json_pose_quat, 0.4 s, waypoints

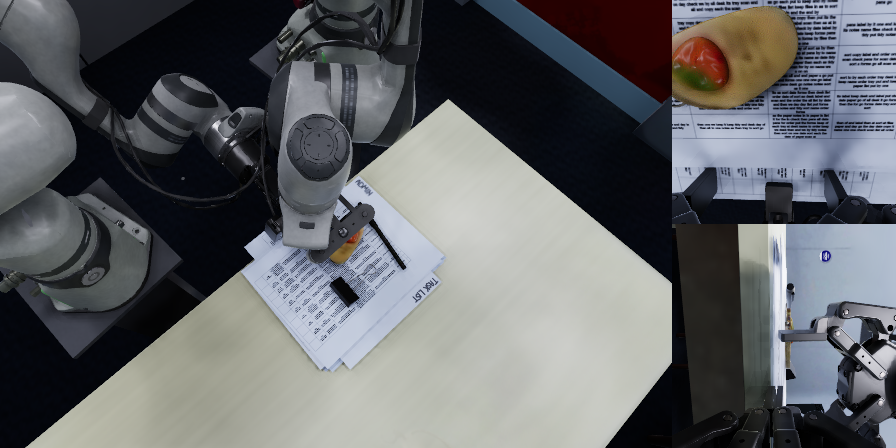R 155 -6 5, 100 -10 0, 0 0 100, 2. L 171 -1 7, -20 3 -98, -10 -100 -1, 88. Camera 426 -185 755, -25 27 -93, 73 68 0
{"right": {"position": [0.155, -0.006, 0.005], "rotation": [0.524, 0.524, 0.477, 0.473], "gripper": 0.002}, "left": {"position": [0.171, -0.001, 0.007], "rotation": [0.010, -0.994, 0.048, 0.100], "gripper": 0.088}}

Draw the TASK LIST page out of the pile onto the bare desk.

{"right": {"position": [0.144, -0.004, 0.006], "rotation": [0.524, 0.523, 0.476, 0.474], "gripper": 0.000}, "left": {"position": [0.175, -0.001, 0.006], "rotation": [0.010, -0.994, 0.048, 0.101]}}
